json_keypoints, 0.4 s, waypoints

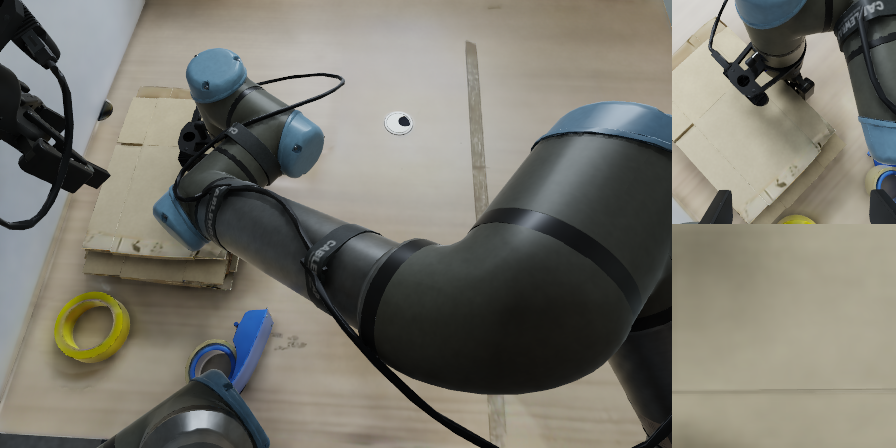R 509 241 8, 0 -1 -100, 100 4 0, 87. L 362 356 341, 23 -21 -95, -68 -74 0, 88. Camera 91 37 796, 43 6 -90, 12 -99 -1
{"right": {"points": [509.6, 241.8, 127.6, 455.6, 239.1, 7.8, 562.7, 243.1, 7.4]}, "left": {"points": [335.0, 381.7, 455.3, 325.8, 316.8, 341.3, 398.5, 396.1, 341.1]}}

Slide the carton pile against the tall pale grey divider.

{"right": {"points": [508.0, 278.4, 127.4, 454.3, 266.5, 7.9, 561.8, 271.0, 7.6]}, "left": {"points": [335.0, 381.9, 455.5, 325.8, 316.9, 341.5, 398.5, 396.3, 341.2]}}
